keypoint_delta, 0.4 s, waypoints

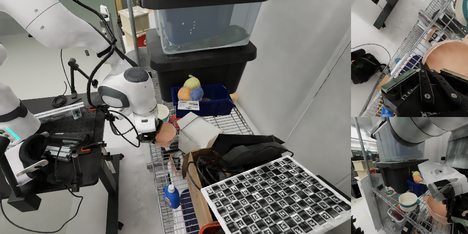R -94 656 503, 5 100 7, 64 -9 76, 3. Camera 776, 0 72 70, 100 0 0

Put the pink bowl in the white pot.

R464492672503500502498501494
